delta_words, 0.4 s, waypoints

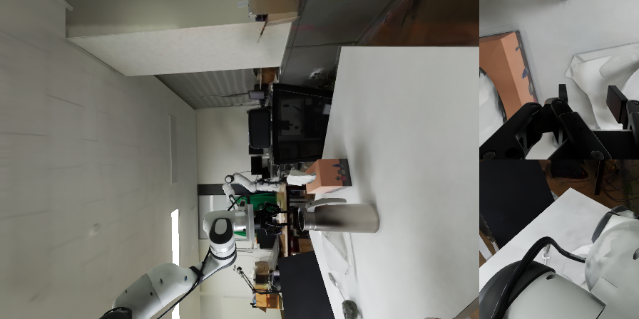R 858 129 -13, 6 100 -5, 21 4 98, 42. Camera 385, 95 -8 -30, 8 100 0

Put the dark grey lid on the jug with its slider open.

R right 140 down 63 near 35 tipnear 7 cw 7 tipright 15 close 1
